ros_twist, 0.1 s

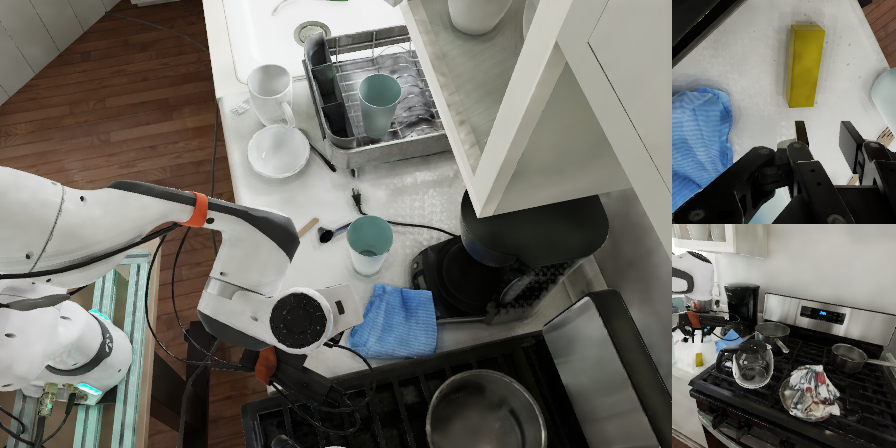R 437 -6 111, -1 31 -95, -87 47 16, 30. Camera 473 -337 1136, 3 45 -89, 100 -6 0

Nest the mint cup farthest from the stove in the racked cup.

twist: {linear: {x: -0.084, y: 0.087, z: 0.110}, angular: {x: 0.36, y: -0.22, z: -0.16}}
gripper: {position: 0.030}
